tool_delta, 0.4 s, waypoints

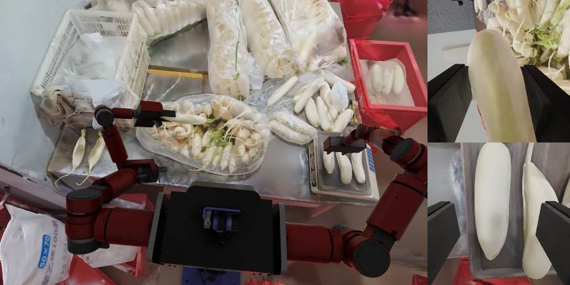R 601 1102 520, 12 98 15, 99 -11 -11, 58. L -175 945 612, 88 42 21, -43 90 4, 34. Camera 1317, 1 89 46, 100 -1 0

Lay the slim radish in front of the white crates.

R500500500500500500499 L534558488538496449466
